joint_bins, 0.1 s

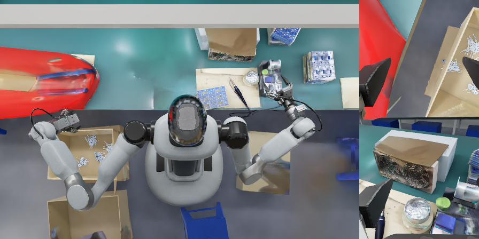R joints -92 72 104 117 24 -30 -81, 296 -449 224, 89 37 -26, 39 -92 0, 98. L joints 153 -52 -116 -107 -16 -20 72, 106 591 105, 34 -16 -93, -88 -39 -26, 86. Camera -121 24 1600, 15 0 -99, 0 -100 0

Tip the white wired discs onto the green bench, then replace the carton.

128 128 128 128 128 128 128 255 128 131 133 131 136 123 126 212
